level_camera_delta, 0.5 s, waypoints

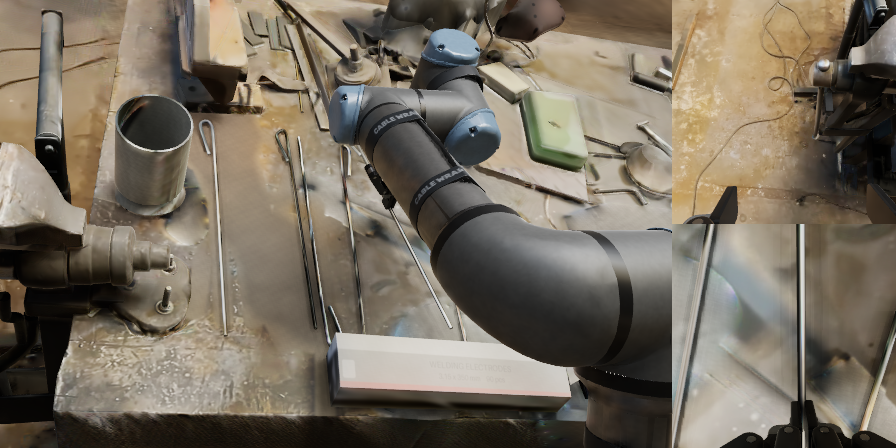R 286 833 835, 0 100 0, -94 0 -34, 6. L -437 499 292, -12 87 47, 98 2 21, 88. Camera 881, 17 73 67, 97 -23 0

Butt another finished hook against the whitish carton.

R521501505500530500495
